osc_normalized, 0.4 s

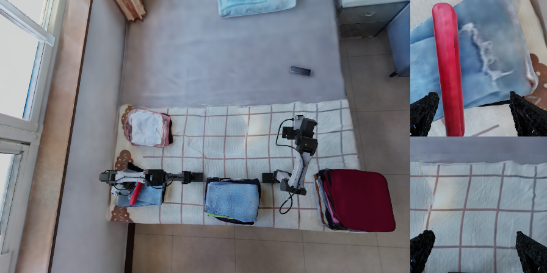R 276 -350 325, 50 1 -87, 0 -100 -1, 94. L -50 710 188, -28 15 -95, 42 91 2, 85. Camera 3 -7 1459, 21 14 -97, 1 -99 -14

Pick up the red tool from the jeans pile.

[0.000, 0.000, 0.000, 0.000, 0.000, 0.000, -1.00, 0.000, 0.011, 0.002, 0.005, 0.004, 0.006, -0.79]
